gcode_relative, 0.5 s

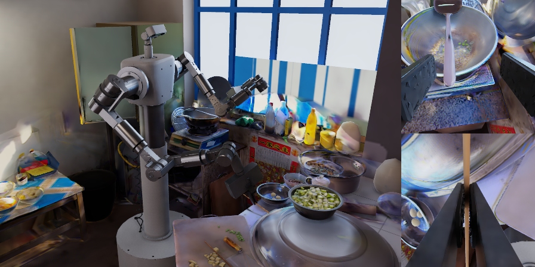R 645 -246 128, 33 26 -91, -61 -67 -42, 3. L 261 635 361, -69 38 -62, 47 88 0, 62. Camera 904 -1674 986, -32 88 -34, 94 34 0

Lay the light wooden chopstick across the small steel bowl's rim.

T1 G91 G1 X25.7 Y130.6 Z2.3 A9.1 B-7.7 C-8.5 S0.0
T2 G91 G1 X0.0 Y0.0 Z0.0 A0.0 B0.0 C0.0 S61.7
